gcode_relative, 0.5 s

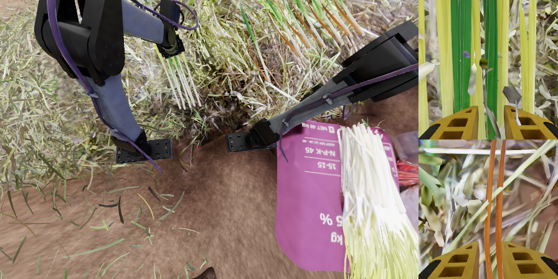R 154 -558 52, 20 -51 -84, -93 -37 0, 15. L 451 83 115, 58 4 -81, 22 -97 11, 18. Camera -83 -2 655, 19 -7 -98, -10 -99 5

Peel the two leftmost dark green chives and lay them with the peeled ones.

T1 G91 G1 X1.6 Y1.1 Z88.7 A-0.2 B0.1 C-0.4 S16.5
T2 G91 G1 X-19.1 Y11.4 Z72.2 A0.0 B0.0 C0.0 S19.4
